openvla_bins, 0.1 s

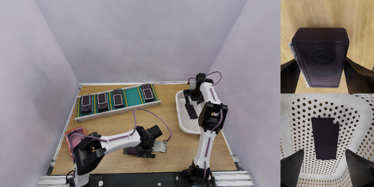R 390 73 979, -2 42 91, 99 -13 8, 81. L 18 344 810, 21 61 76, -10 79 -60, 76. Camera 887, -1 -62 -78

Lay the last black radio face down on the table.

128 128 128 129 128 128 238 128 128 128 128 128 128 179
